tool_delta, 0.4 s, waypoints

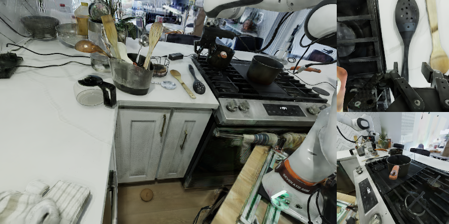R 243 316 887, 1 100 1, -100 1 -6, 46. Camera 451, 10 63 77, 99 -16 0

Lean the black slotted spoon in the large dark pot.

R483511597499501495499
